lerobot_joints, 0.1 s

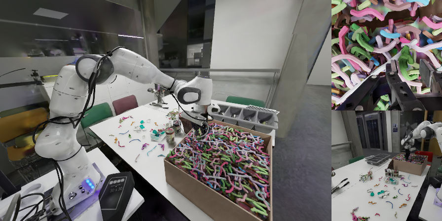R joints -20 29 -20 -95 12 122 -32, 546 -398 204, 0 0 -100, 19 98 0, 37. Camera 6 -647 641, 66 63 -41, 66 -74 -7
{"j1.pos": -19.6, "j2.pos": 29.1, "j3.pos": -19.7, "j4.pos": -94.9, "j5.pos": 12.3, "j6.pos": 122.1, "j7.pos": -32.0, "grip.pos": 42}

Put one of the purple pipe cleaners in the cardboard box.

{"j1.pos": -17.1, "j2.pos": 22.1, "j3.pos": -19.6, "j4.pos": -99.8, "j5.pos": 9.6, "j6.pos": 120.4, "j7.pos": -32.3, "grip.pos": 47}
